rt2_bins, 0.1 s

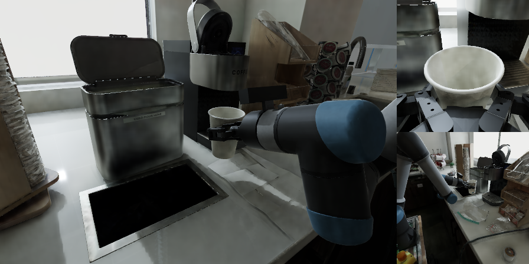R 600 169 126, 92 -12 -38, -14 -99 0, 74. Camera 264 485 325, 75 -52 -41, -56 -83 3

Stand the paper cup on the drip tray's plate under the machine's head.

0 131 125 128 128 128 123 33
